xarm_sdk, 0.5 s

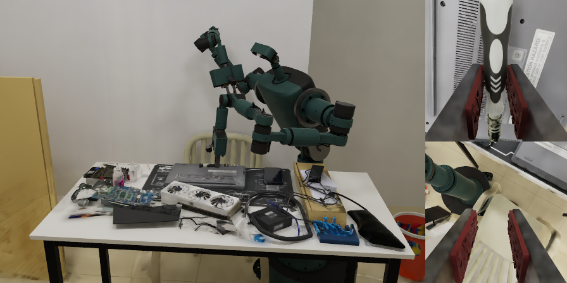R 215 -147 294, -13 36 -92, 99 7 -11, 21. L 385 93 76, 8 -3 -100, -26 -96 1, 14. Camera 984 1674 794, -32 -88 -34, -94 34 0
right.set_servo_cartesian([215.5, -147.0, 293.8, -173.0, -21.8, 91.5])
right.set_gripper_position(211)
left.set_servo_cartesian([384.9, 93.4, 76.2, 179.5, -5.0, -15.2])
left.set_gripper_position(140)

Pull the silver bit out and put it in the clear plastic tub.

right.set_servo_cartesian([291.4, -64.9, 202.0, -177.1, -22.9, 61.2])
right.set_gripper_position(198)
left.set_servo_cartesian([439.6, 73.8, 82.8, 180.0, -5.0, 25.5])
left.set_gripper_position(0)
